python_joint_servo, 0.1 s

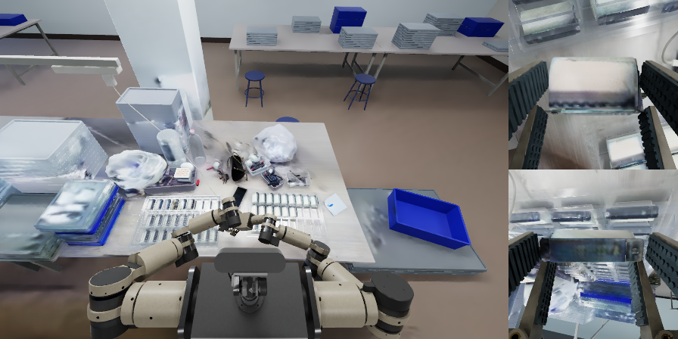R joints 149 -116 23 60 43 -57 -5, 415 123 121, 25 68 -69, -97 22 -14, 75. L joints -134 -116 155 -75 -18 121 -150, 422 151 124, 17 17 -97, 97 -22 13, 68. Camera -104 0 1184, 65 -1 -76, 0 -100 2
right.servo_j([2.607, -2.017, 0.395, 1.041, 0.745, -1.001, -0.096])
right.gripper.move(0.075)
left.servo_j([-2.334, -2.030, 2.698, -1.310, -0.322, 2.104, -2.614])
left.gripper.move(0.068)

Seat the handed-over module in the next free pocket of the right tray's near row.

right.servo_j([2.621, -2.001, 0.358, 1.046, 0.771, -0.974, -0.087])
right.gripper.move(0.064)
left.servo_j([-2.333, -2.029, 2.699, -1.311, -0.322, 2.104, -2.614])
left.gripper.move(0.057)
